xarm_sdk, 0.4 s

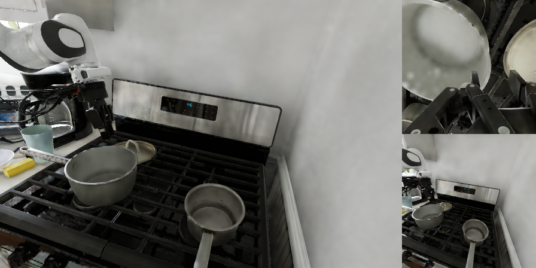R 531 -109 173, -4 -35 -94, 85 48 -21, 42. Camera 123 -601 486, 83 34 -43, 42 -90 11
arm.set_servo_cartesian([530.5, -108.9, 173.3, -167.3, 16.0, 123.0])
arm.set_gripper_position(406)

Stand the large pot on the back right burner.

arm.set_servo_cartesian([535.2, -102.0, 172.3, -167.5, 15.6, 124.5])
arm.set_gripper_position(404)
